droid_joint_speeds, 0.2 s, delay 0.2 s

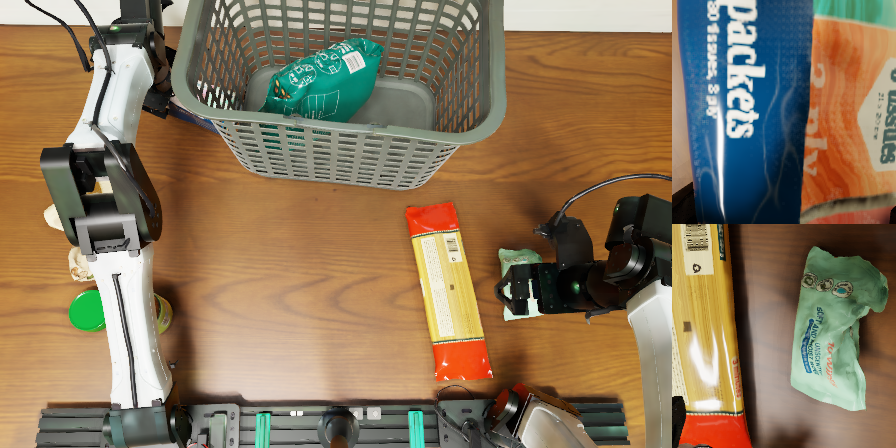R joints -23 68 47 -63 -11 -25, 191 -294 109, 16 14 -98, 7 -99 -13, 107. L joints 4 151 136 -53 -7 -63, 592 319 35, 36 17 -92, 88 -39 28, 72. Camera 61 29 788, 33 -4 -94, -2 -100 3

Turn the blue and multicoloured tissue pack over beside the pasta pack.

[0.00, -0.02, 0.00, 0.00, 0.02, 0.01, 0.00, 0.00, 0.00, 0.01, -0.01, 0.01, 0.01, 0.72]
